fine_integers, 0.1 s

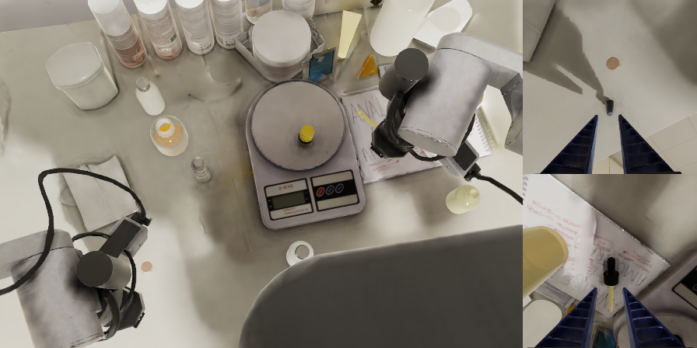R 360 -207 53, 9 -9 -99, -62 77 -13, 35. L 170 252 42, 1 0 -100, -60 -80 0, 29. Camera 139 37 895, 21 -3 -98, -16 -99 0
35972,-20687,5326,-10228,29041,-1816,3491,16977,25248,4235,29829,-9852,106,2879

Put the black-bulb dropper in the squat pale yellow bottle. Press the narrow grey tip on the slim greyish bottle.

35839,-20822,4353,-10322,29096,-1813,3592,16726,25276,3360,29819,-9844,51,2842
